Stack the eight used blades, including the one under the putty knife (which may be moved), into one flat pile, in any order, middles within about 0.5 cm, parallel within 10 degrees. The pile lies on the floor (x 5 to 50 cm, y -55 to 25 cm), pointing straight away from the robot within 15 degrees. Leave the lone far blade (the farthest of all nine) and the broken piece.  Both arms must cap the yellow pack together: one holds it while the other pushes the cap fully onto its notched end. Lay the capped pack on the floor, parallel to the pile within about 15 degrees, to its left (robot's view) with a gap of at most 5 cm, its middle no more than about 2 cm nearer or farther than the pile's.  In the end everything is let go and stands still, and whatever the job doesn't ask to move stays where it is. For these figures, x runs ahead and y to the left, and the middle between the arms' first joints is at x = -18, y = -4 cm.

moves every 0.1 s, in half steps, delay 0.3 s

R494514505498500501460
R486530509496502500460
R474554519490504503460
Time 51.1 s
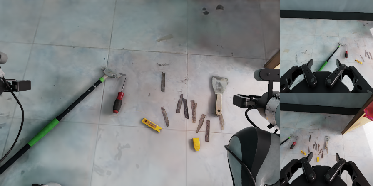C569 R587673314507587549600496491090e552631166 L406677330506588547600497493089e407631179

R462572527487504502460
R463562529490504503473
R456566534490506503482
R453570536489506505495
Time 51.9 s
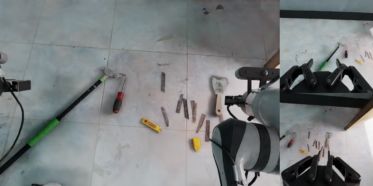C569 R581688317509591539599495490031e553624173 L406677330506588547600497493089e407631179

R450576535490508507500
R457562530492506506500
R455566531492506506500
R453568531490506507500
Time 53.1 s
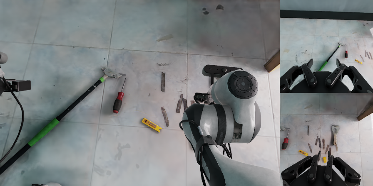C569 R567718326507597522599496485031e556607202 L406677330506588547600497493089e407631179

R448572545488508508500
R458558538490508507500
R459562540490508507500
R458566542489508505500
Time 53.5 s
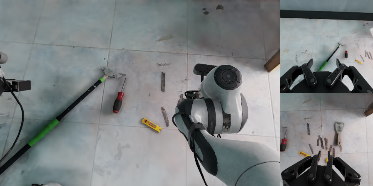C569 R561728330506599516598497483031e557604216 L406677330506588547600497493089e407631179

R456572543489508505500
R465560539491506504500
R470556539493506503500
R477548535492506502500
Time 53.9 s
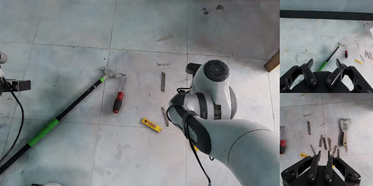C569 R555738333503599510598499480031e559604230 L406677330506588547600497493089e407631179

R478542533494506501500
R479536530496504500500
R483530528496504502500
R485524525
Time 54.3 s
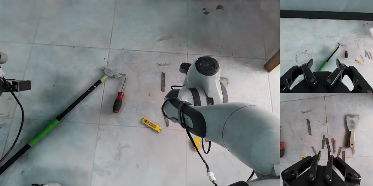C569 R551747336501600504598500478031e560605243 L406677330506588547600497493089e407631179

R489518523
R488516521500504500500
R487514519
R487514519499504498500
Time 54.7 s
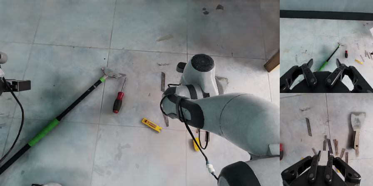C569 R548752338500600501597500477031e561607251 L406677330506588547600497493089e407631179

R489512519
R490508516
R492504515
R493500512
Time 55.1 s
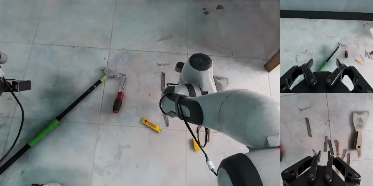C569 R547754339500600500597500476031e562608254 L406677330506588547600497493089e407631179

R493498512
R494496512
R494496510
R494498510
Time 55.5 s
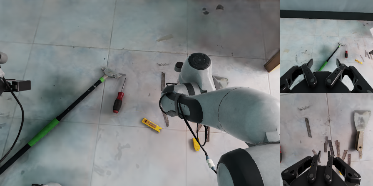C569 R547756340500600499597500476031e562609256 L406677330506588547600497493089e407631179

R496500506
R497502504
R501502502
hold
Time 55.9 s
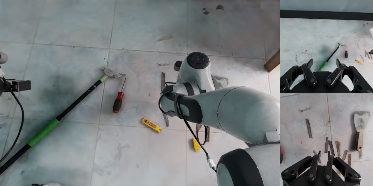C569 R546755341500600500597500475031e562609256 L406677330506588547600497493089e407631179

hold
hold
hold
R502514499
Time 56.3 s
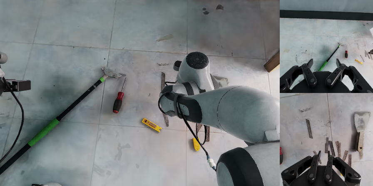C569 R546755341500600500597500475031e562609257 L406677330506588547600497493089e407631179

R504528498
R505550496
R506562495
R507566492
R510552493
R508542494
R507530497
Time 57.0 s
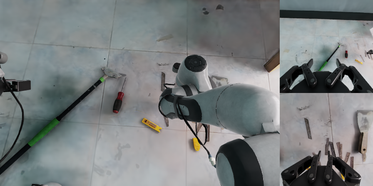C569 R546761341500600501597500476031e563611261 L406677330506588547600497493089e407631179

R505524497
R504518500
R504514500
R504510500
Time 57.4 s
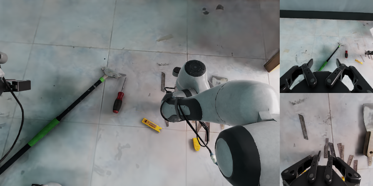C569 R546768340500600500597500475031e564614266 L406677330506588547600497493089e407631179

R504508500
R504506500
R504506500
R504506500
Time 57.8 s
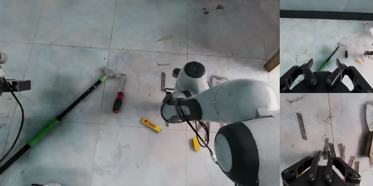C569 R547770340500600500597500475031e564615268 L406677330506588547600497493089e407631179

R504506500
R504508500
R504506500
R504506500
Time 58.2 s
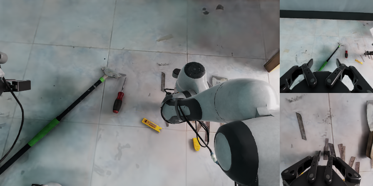C569 R547771340500600500597500475031e564615269 L406677330506588547600497493089e407631179

R504506500
R504504500
R504504500
R504504500
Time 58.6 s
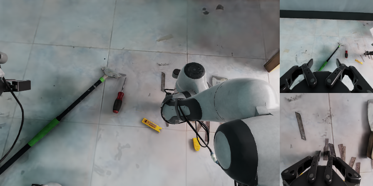C569 R547772340500600500597500475031e564616269 L406677330506588547600497493089e407631179

R504504500
R503506501
R502506499
R502506499
